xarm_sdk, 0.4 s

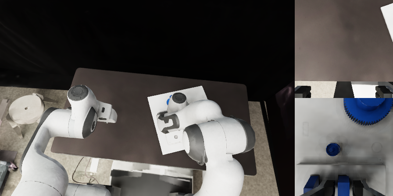R 485 -126 29, 0 0 -100, 32 -95 0, 21. L 332 253 310, 1 0 -100, -1 -100 0, 78. Camera 40 1 1189, 44 3 -90, 10 -100 1
right.set_servo_cartesian([484.6, -126.0, 28.5, 179.8, 0.2, 18.9])
right.set_gripper_position(231)
left.set_servo_cartesian([331.5, 253.3, 310.0, 179.8, -0.8, -0.4])
left.set_gripper_position(848)

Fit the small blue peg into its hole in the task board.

right.set_servo_cartesian([485.0, -125.8, 37.0, 179.9, 0.2, 18.9])
right.set_gripper_position(219)
left.set_gripper_position(850)
